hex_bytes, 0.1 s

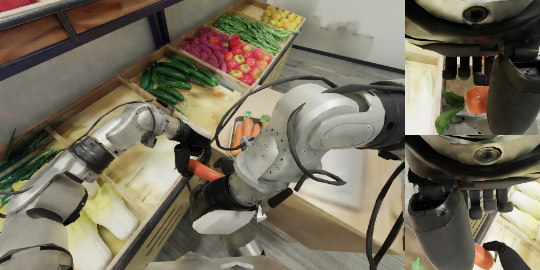R 18 353 121, -9 75 66, -19 64 -75, 59, tips -29 74 187, -27 148 196, -32 92 126, -46 99 117, -68 102 119. L -32 411 172, 32 65 -69, -72 -30 -62, 34, tips -64 -82 177, -67 -131 185, -57 -90 120, -70 -97 107, -91 -102 104. Camera 830, -3 81 58, 100 4 0

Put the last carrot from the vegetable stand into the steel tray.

7F67FF7FE8008008004C58008008008008008008008008008008008008008008008077FE7FF8017F8801FFF800800800800800800800800800800800800800800800
